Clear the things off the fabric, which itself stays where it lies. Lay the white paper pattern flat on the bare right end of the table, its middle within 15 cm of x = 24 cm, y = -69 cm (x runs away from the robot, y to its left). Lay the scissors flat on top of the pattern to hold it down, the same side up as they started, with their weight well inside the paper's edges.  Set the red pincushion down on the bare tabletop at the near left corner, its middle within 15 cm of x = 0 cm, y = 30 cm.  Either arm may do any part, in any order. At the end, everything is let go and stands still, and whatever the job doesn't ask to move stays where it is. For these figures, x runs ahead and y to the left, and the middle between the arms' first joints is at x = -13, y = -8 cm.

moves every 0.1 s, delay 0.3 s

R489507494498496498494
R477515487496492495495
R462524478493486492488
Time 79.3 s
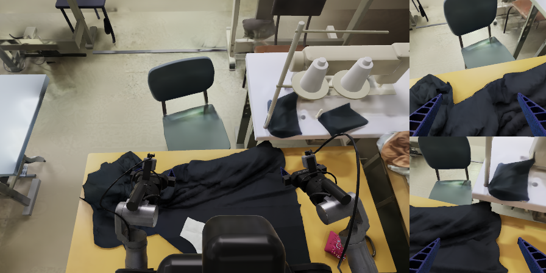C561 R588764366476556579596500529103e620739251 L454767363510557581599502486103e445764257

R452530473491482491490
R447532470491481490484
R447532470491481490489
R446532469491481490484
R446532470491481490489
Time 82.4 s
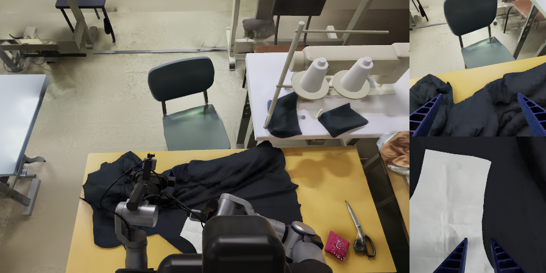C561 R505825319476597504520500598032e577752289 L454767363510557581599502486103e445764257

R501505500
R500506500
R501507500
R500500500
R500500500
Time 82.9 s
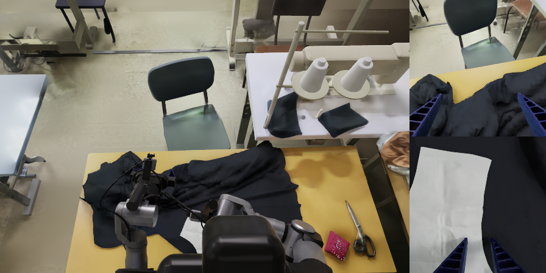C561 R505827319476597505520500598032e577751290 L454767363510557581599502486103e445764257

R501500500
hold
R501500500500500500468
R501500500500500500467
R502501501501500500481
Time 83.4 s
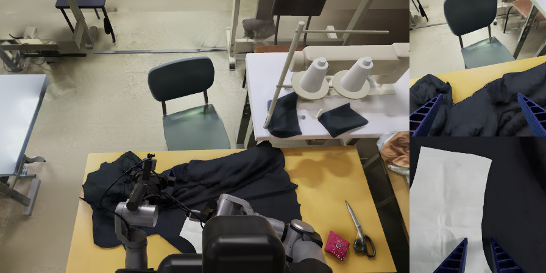C561 R505827319476597505519500598032e577751290 L454767363510557581599502486103e445764257

R501501499500500500491
R501501499500500500491
R501501499500500500491
hold
hold
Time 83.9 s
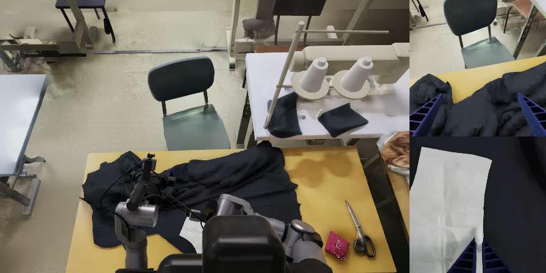C561 R505827320475597505520500598009e578751291 L454767363510557581599502486103e445764257

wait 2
R506488506500501499491
R512475512501502498491
R517456526503503499491
R521445530504504499491
R535450532506506497491
R545459528506506496491
R557474522506507496491e542475503
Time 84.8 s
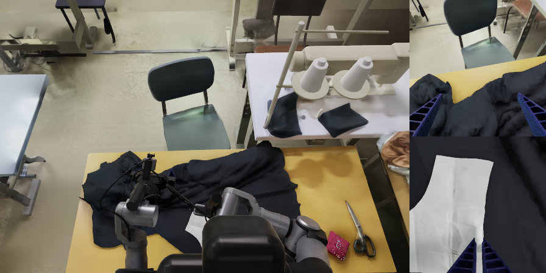C561 R514813326480598507524498597009e584746294 L454767363510557581599502486103e445764257

R561484518506508496491e548474496
R565494513506507495491
R563497511506507496491
R565499511506508495491
R565498512506508495491
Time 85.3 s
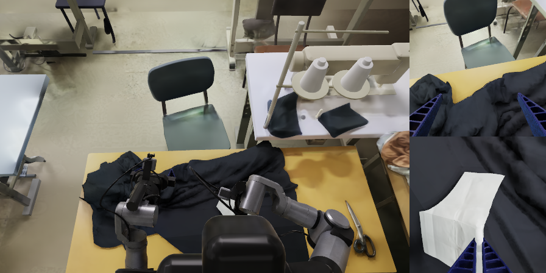C561 R544802337491598519536486592009e602736294 L454767363510557581599502486103e445764257

R564499511505507495491
R565498512506507495491
R567499512506508495492
R568499512506508495492
R568499512506508495492
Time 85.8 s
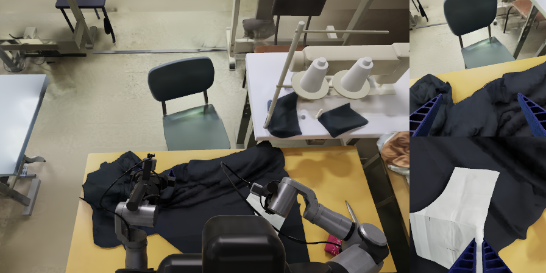C561 R579802342503596528546473585009e620726281 L454767363510557581599502486103e445764257

R568499512506508495492
R567501514505508495492
R565503515505508495492
R560509520505507495492
R555515523504506496492
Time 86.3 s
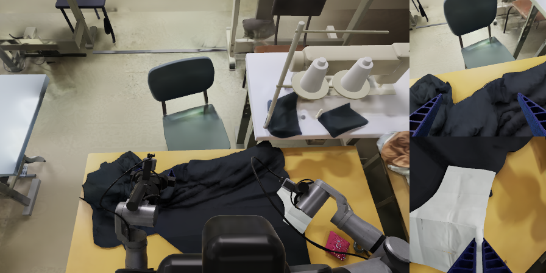C561 R614803348516592536554461575009e629718272 L454767363510557581599502486103e445764257

R545521527503505497492
R539525530503504498492
R532529533503503499492
R531530533502503498492
R523524527502503499492
